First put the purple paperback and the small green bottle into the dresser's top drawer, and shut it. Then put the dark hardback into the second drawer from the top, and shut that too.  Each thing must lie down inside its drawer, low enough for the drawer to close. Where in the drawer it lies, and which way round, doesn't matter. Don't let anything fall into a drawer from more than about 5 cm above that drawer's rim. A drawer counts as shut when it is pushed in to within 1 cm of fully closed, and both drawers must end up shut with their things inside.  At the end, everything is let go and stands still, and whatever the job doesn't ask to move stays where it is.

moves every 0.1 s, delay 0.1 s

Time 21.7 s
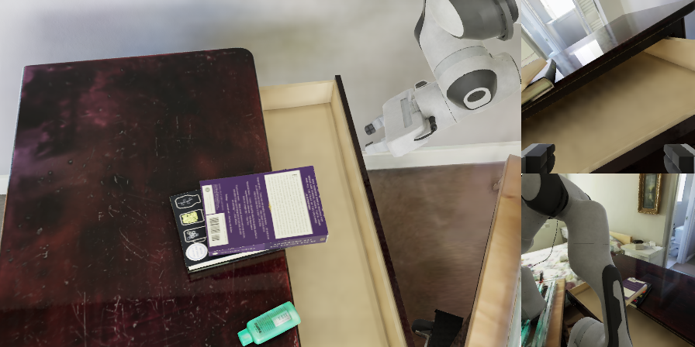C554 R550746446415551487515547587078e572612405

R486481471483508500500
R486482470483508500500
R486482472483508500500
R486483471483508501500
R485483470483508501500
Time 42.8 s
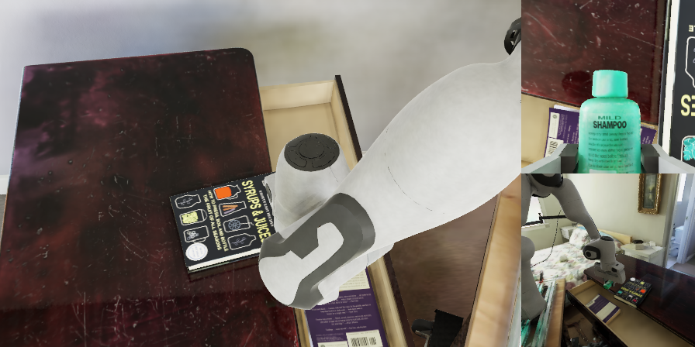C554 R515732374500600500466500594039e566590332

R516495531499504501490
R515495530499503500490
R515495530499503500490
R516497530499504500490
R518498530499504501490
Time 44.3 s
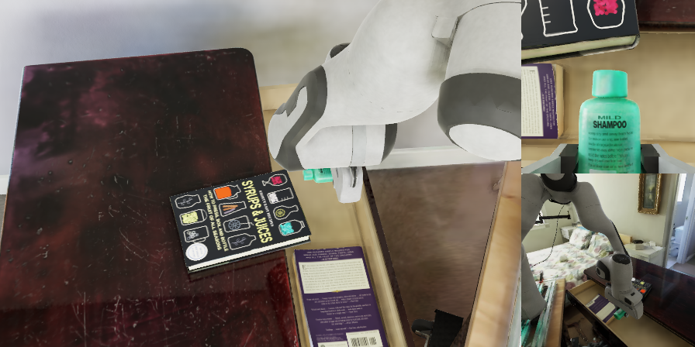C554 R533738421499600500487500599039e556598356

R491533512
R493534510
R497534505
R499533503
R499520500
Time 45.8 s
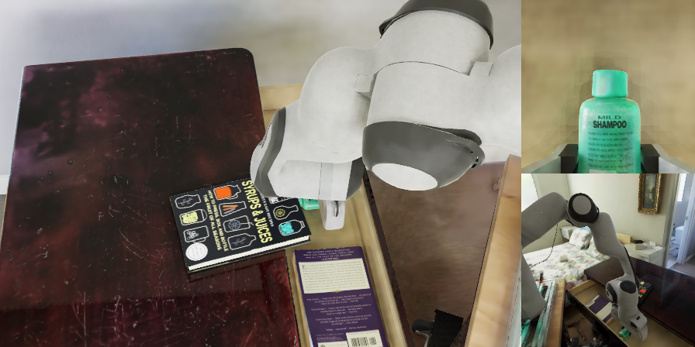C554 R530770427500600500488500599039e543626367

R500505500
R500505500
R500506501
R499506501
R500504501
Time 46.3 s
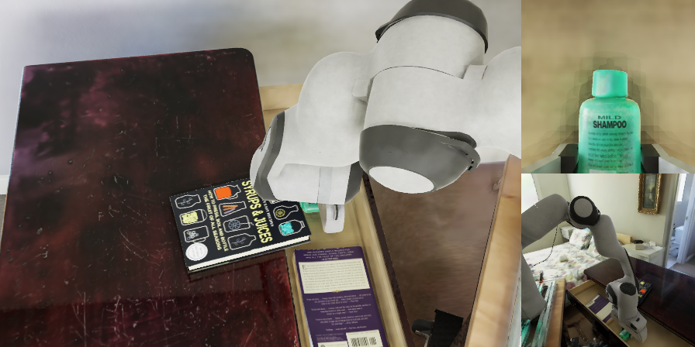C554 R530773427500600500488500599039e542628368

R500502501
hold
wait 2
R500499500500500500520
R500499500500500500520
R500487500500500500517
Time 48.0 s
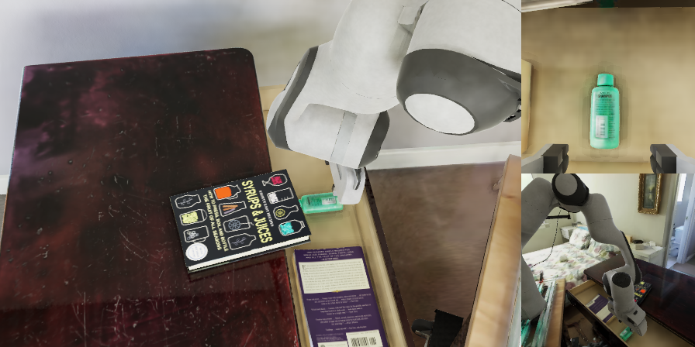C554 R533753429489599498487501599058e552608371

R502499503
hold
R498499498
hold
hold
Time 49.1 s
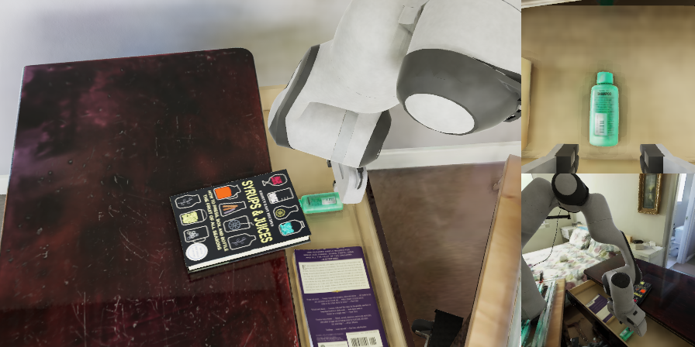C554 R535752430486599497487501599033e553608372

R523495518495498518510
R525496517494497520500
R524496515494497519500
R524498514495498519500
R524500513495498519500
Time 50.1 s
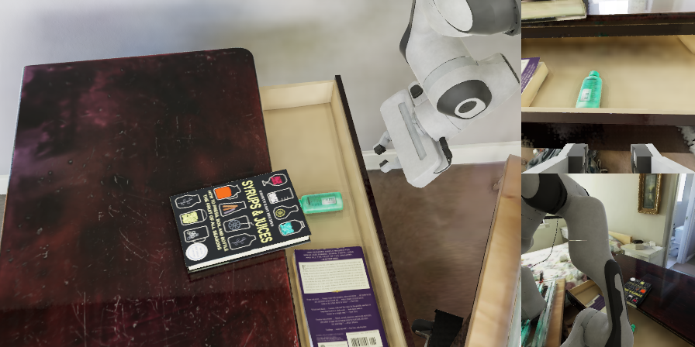C554 R556756440428569487485503599030e572612404

R494531501500503513500
R493524504500501508500
R491518502
R491508500
R494504500
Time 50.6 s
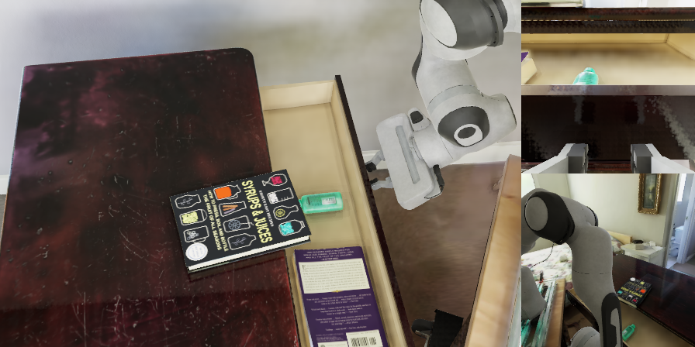C554 R553767440418556490488500599030e573625413

R497502500
R497502501
R495502500
R494502501
R491501500
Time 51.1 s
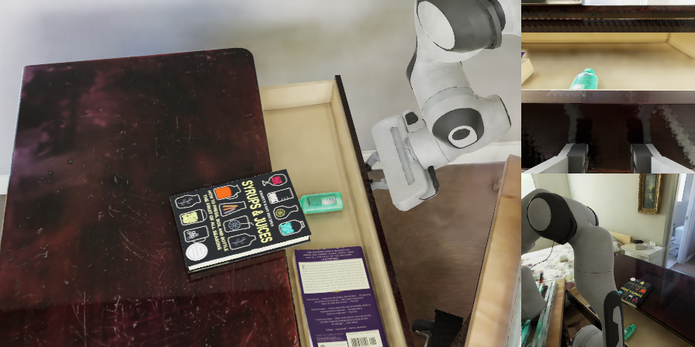C554 R551768439418557490488500599030e572625412

R488501500
R484502499
R482502499
R478502498
R475501498
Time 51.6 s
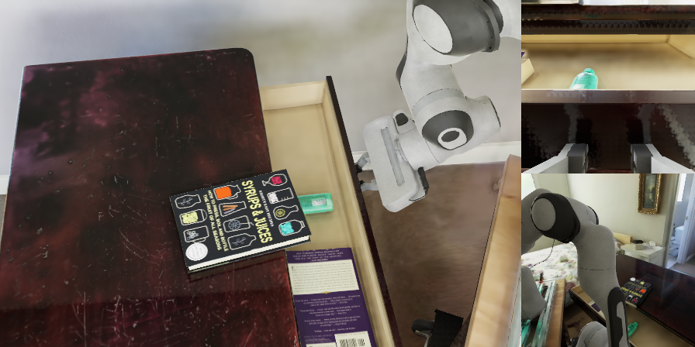C554 R545768439418557490488500599030e570625410

R471501497
R469501497
R468501497
R469501497
R470502497
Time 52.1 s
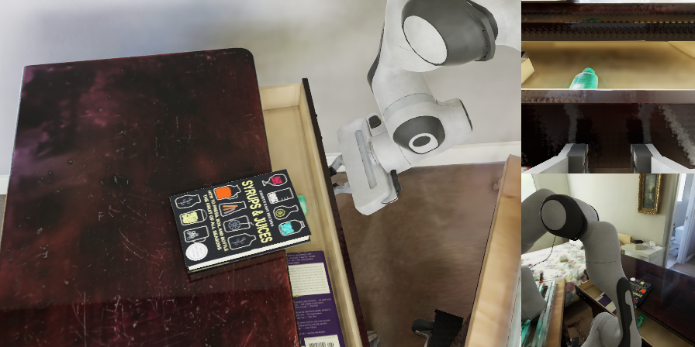C554 R532768437419557490488500599030e566626406

R470502497
R470502497
R470502497
R471502497
R472502497
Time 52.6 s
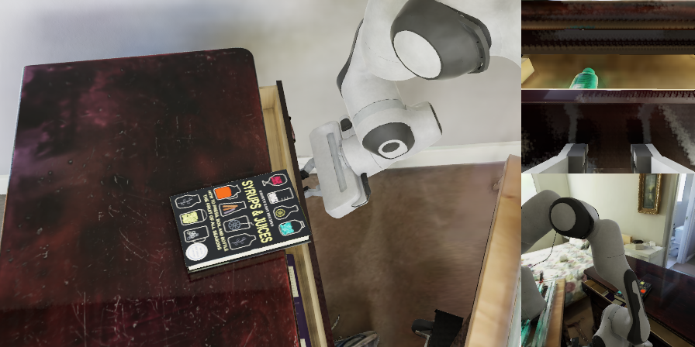C554 R517768435418557490487500599030e561627402

R476502498
R479502498
R483502499
R486502499
R488502499
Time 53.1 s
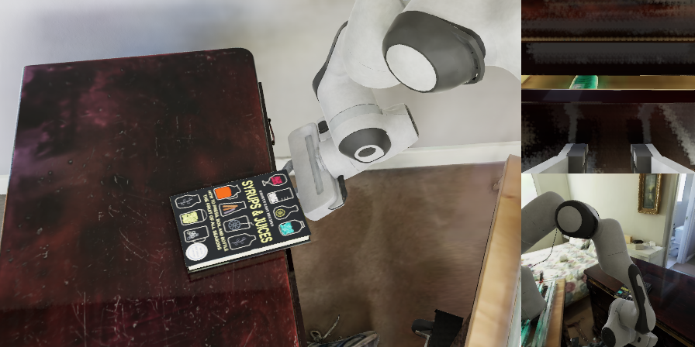C554 R507768434418557490487500599030e558628399

R489502499
R491502500
R491502500
R492502500
R492502500
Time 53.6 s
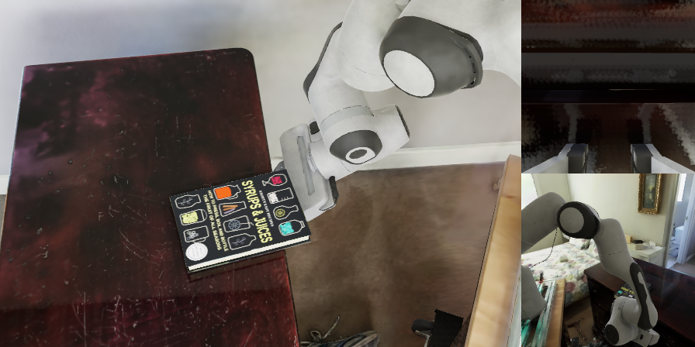C554 R503768433419557490487500599030e557629398

R492502500
R492502500
R494502500
R496502500
R498502501
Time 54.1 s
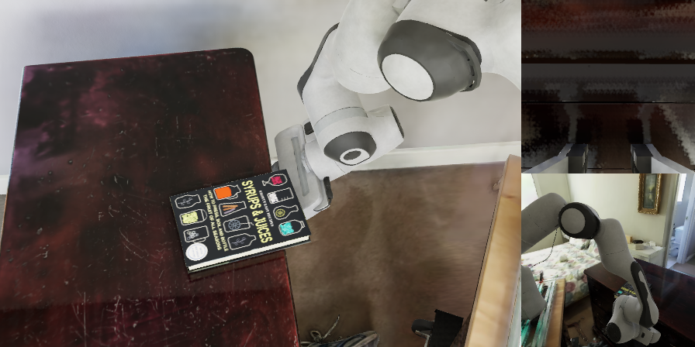C554 R501768433419557490487500599030e556629398

R498502501
R498502500
R500500500
R500500500
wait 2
R511503505
R522507510500500499500
R520515518496498493500
R508520523493496488500
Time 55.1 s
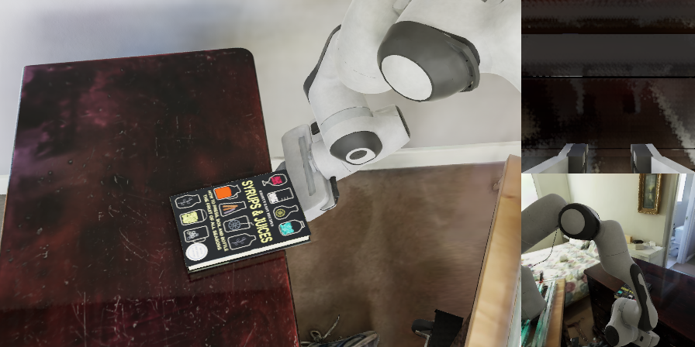C554 R506771435420559489488501599030e556631399

R496523527492493486500
R497524525492492488500
R502526525493492494500
R502526526495494500500
R499526524498497505500
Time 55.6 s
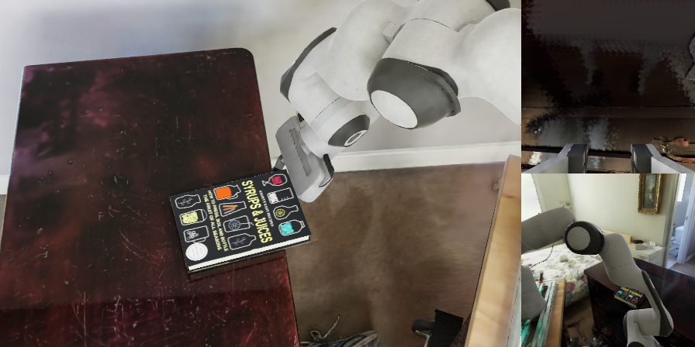C554 R506782447433569473478516596030e556646401

R498525521501499506500
R497514513502500505500
R496511510504503505500
R496511511505505505500
R499512509504505504500
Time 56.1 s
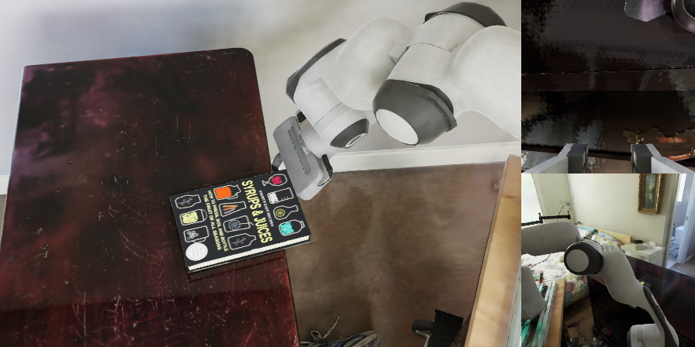C554 R505791455427564475477511597030e560659406

R501511507503504503500
R499507508504504503500
R499506506503503502500
R500508504502503502500
R501506506503503502500
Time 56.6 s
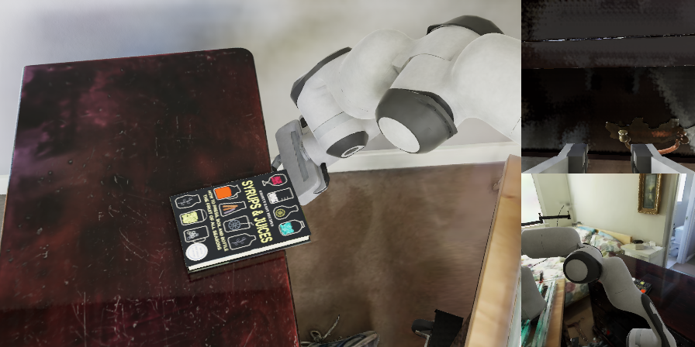C554 R504796458423562483483505598030e562665406

R500504505502502501500
R501505503501502501500
R500504505502502501500e507505506
R501504505e507504506
R501504505
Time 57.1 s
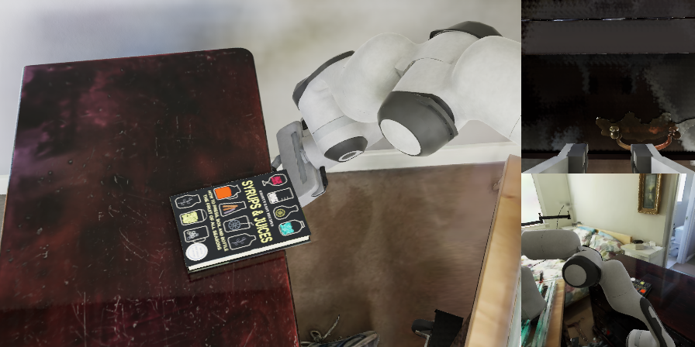C554 R504798460421560489487501599030e564668407

R501505505501501500500
R500504503
R501502502
hold
hold
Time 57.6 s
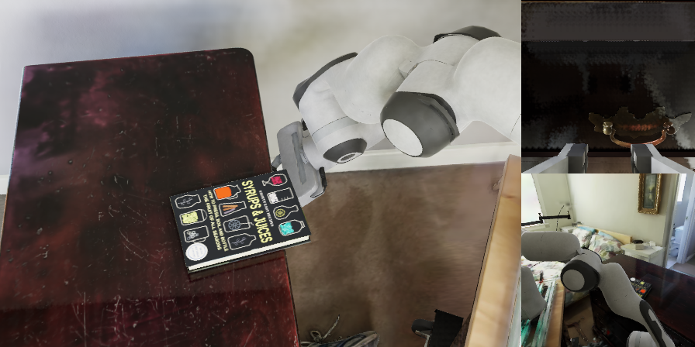C554 R504800462421560490488500599030e565670408

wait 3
R496504499
R491507498
R491508498
R492508499
R493505501
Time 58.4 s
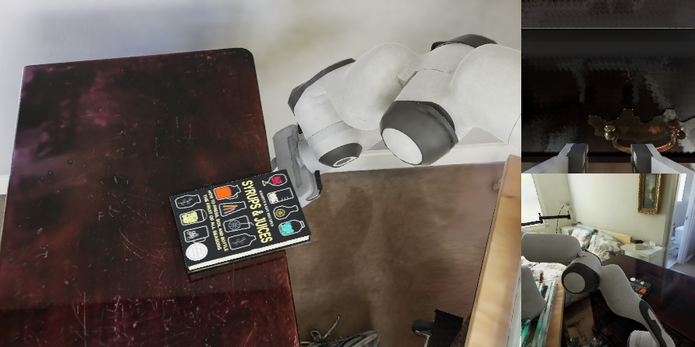C554 R501802461421560490488500599030e565673406

R494504501
R495505499
R495505499
R496504500
R495504500
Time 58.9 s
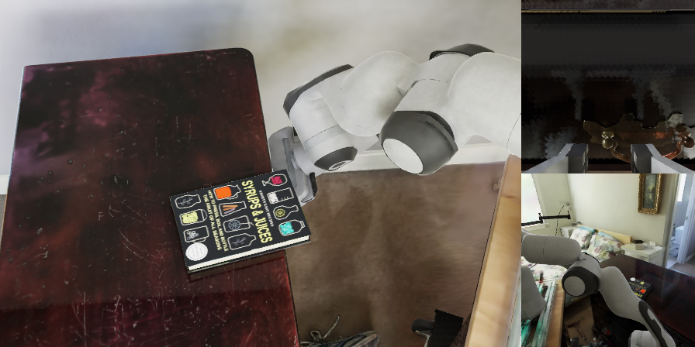C554 R499804461421560491488500599030e565677405

R494504500
R495504499e505508501
R498503499e505505502
hold
hold
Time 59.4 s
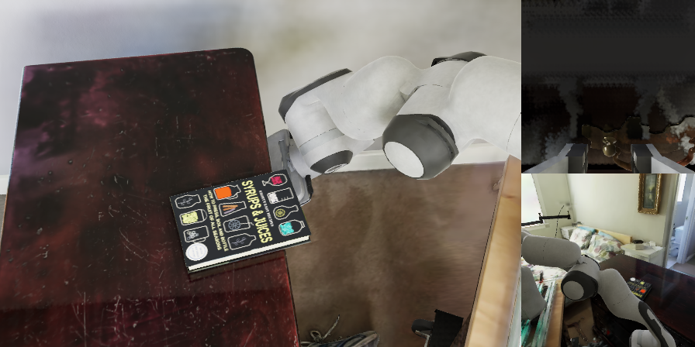C554 R497805461421561491488500599030e566679405

hold
hold
hold
hold
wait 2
R500500500500500500470
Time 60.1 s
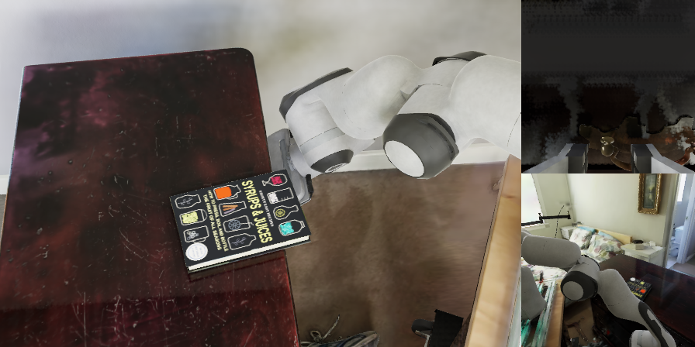C554 R497805461421560491488500599030e567679405

R500500500500500500470
R500500500500500500483
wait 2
R500500501
R500500501500500500514
R499500501500500500488
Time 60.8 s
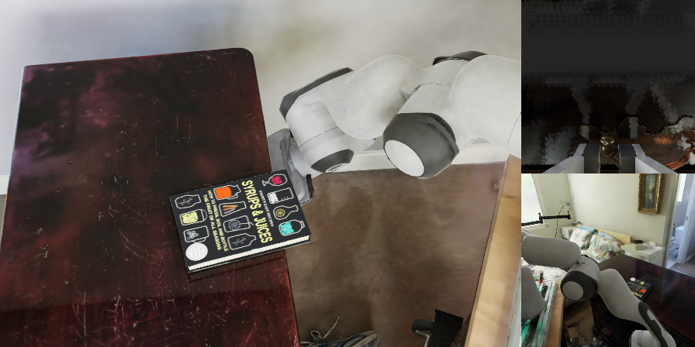C554 R497805461421560491488500599012e567679405

R499500501500500500488
R500501501500500500488
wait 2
R504500501
R508500502
R518500503
R527500505
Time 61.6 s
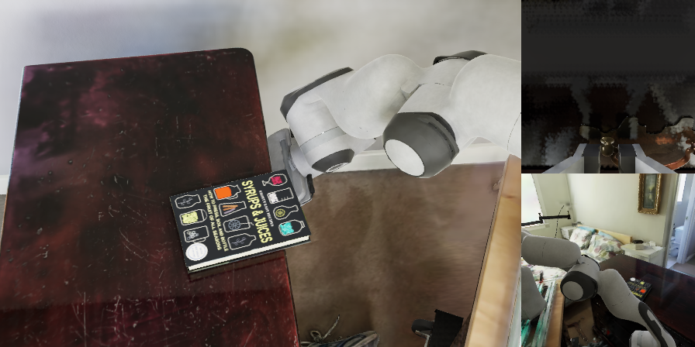C554 R498805461421560490488500599012e567678406

R535500506
R538500506
R539500506
R538500506
R538500506
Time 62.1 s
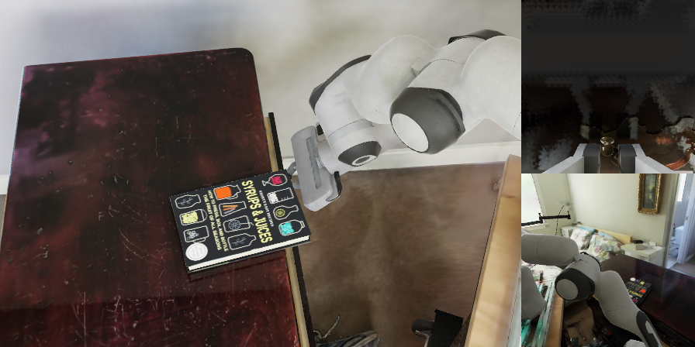C554 R514805463421560490488500599012e571673411

R537500506
R537500506
R538500506
R538500507e517494513
R538500507e518494513
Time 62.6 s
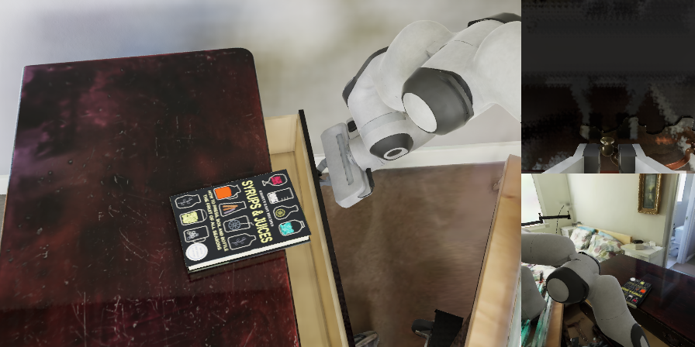C554 R531805465421560490488500599012e576669416

R538500507
R537500506
R533500506
R530500506
R524500505
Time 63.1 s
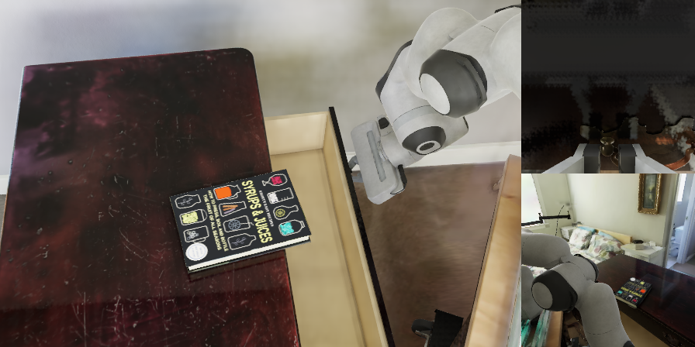C554 R548805467421560490488500599012e583667421

R521500504
R517500504
R515500504
R513500503
R512500503e510498505
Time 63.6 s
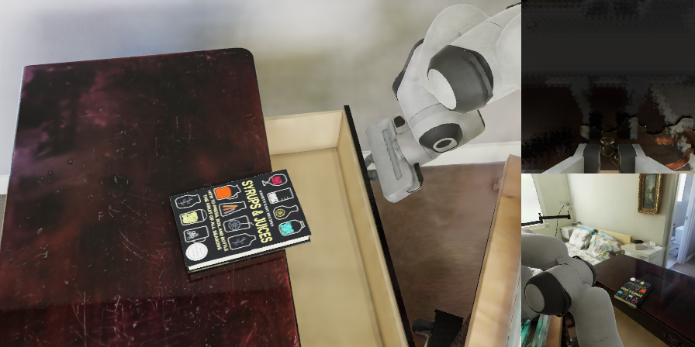C554 R557805468421560490488500599012e587667423

R510500503e511498505
R509500503
R509500503
R508500503
R508500503
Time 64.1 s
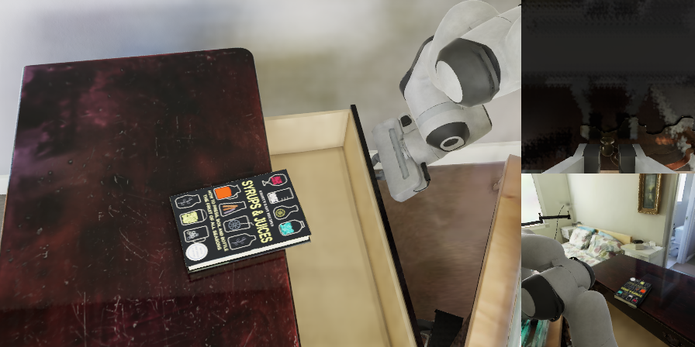C554 R560805469420560490487500599012e590667424

R509500503
R508500503
R506500502
R503500502
R502500502
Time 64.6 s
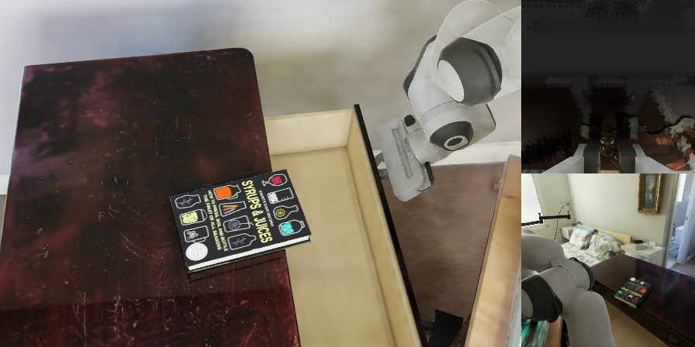C554 R562805469421560490487500599012e591666424

R502500502
R502500502
R502500502
R502500502
R503499502500501500540
R504498502500501500540
R515488502499501500540
R521478500498500500540
R515464490491503499524
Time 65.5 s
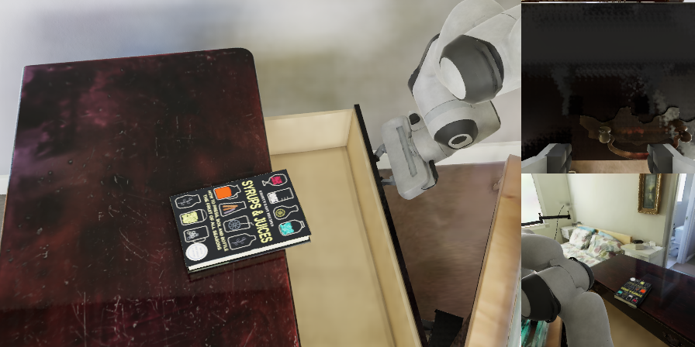C554 R566803470421560491489501599059e591664425

R503459480485506499513
R494458471482506498500
R495459473481506497500
R494459473481507498500
R489459472482508498500
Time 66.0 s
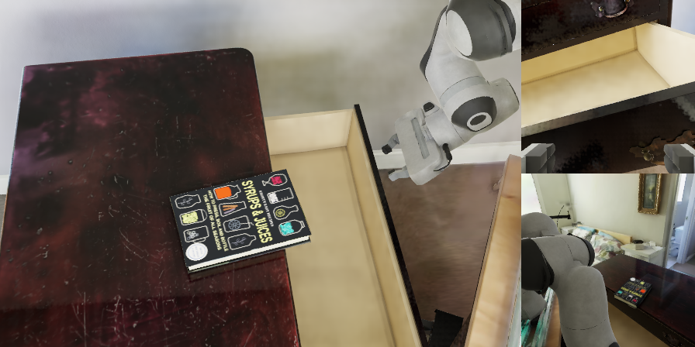C554 R568785461421559484499525597078e590645426

R480462469483508498500
R474464468484508498500
R476471472486508499500
R480476476488508499500
R481479478488507500500
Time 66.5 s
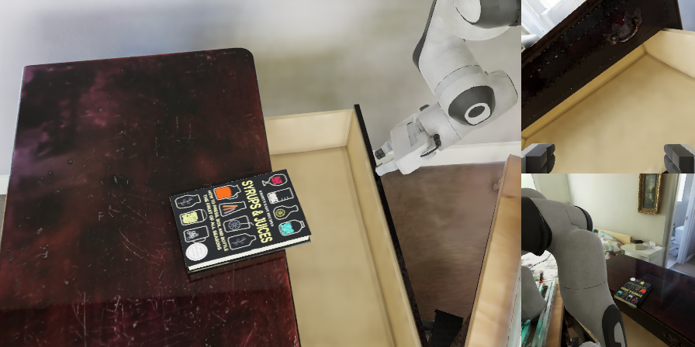C554 R557766446419555479516555582078e585625420

R479478478489506500500
R478477477488506500500
R479478477488507500500
R480478477487506500500
R480478476487506500500
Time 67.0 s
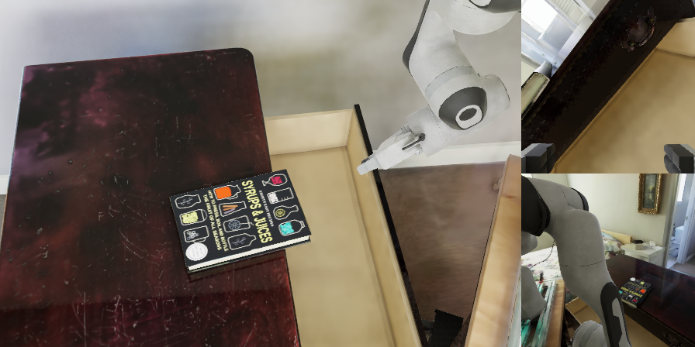C554 R547755436416549477524572565078e584615415

R479478476487506501500
R479478477487506501500
R479478477487505501500
R479478478487505501500
R478478476487505500500
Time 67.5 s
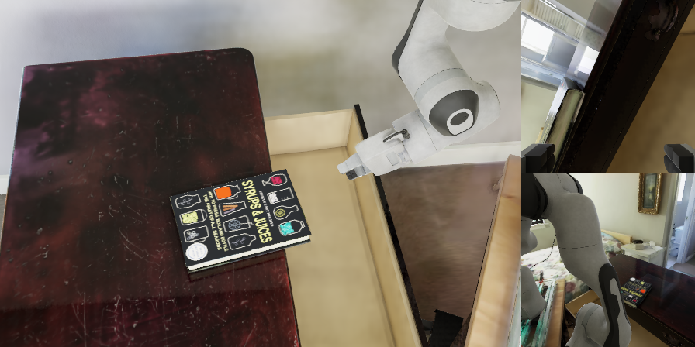C554 R536744425413542475529585543078e583607409

R479479476487504500500
R479478477488504500500
R479478478488505501500
R483481480489504500500
R485483482490503500500e496489486
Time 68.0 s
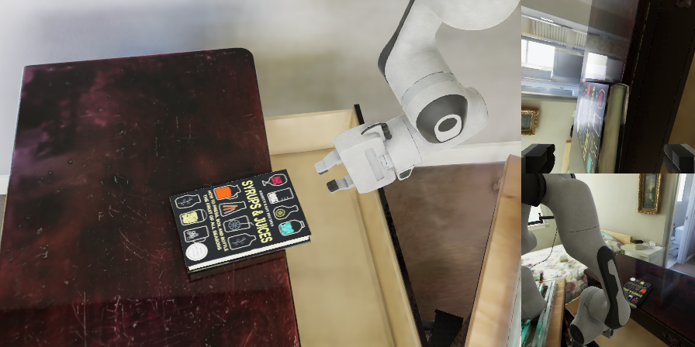C554 R526735415410536474531593522078e583600404

R489487488493503500500e496491488
R491489489495502500500
R497494493497501500500
R499496498
hold
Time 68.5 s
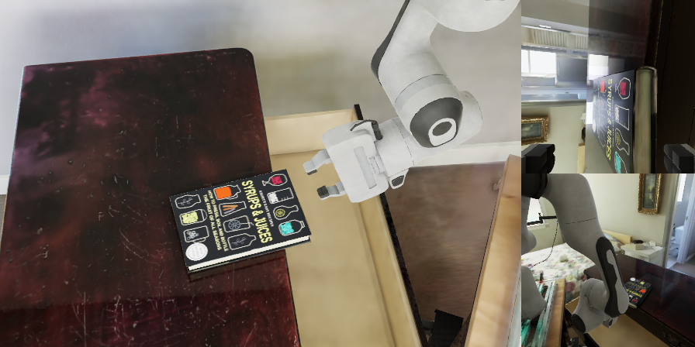C554 R521729409409533474532594509078e582596399

hold
R499499498
R499499498
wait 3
R497508498498500505500
R493517498497500511500
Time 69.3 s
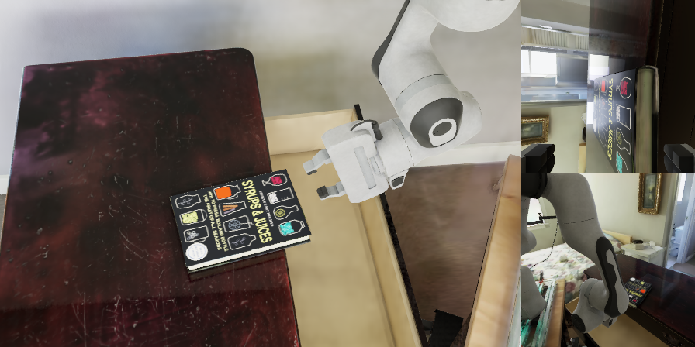C554 R520728409409532473531595509078e582597400

R491526498496500514500
R492525499496500512500
R493512499498499507500
R491506499499499504500
R490505498499499504500
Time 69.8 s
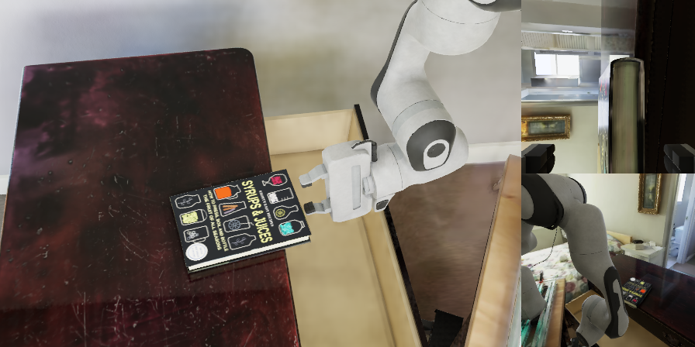C554 R517737407405514472513599503078e579612410

R493506497499499503500
R495506498
R494501498500500501500
R494500499
R494502498
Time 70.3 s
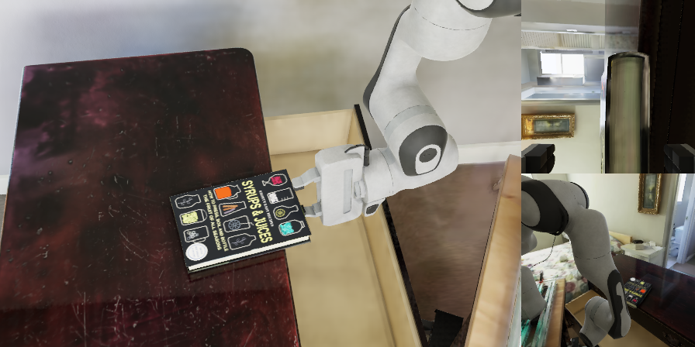C554 R513738406405509472509600502078e578615411

R494503499
R495503498
R495503498
R494502498
R495502499
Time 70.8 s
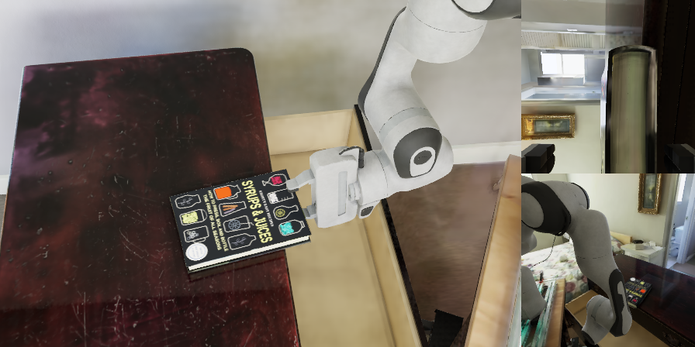C554 R511738406404509472509600502078e577615410

R497503499
R500503500
R500502501
hold
hold
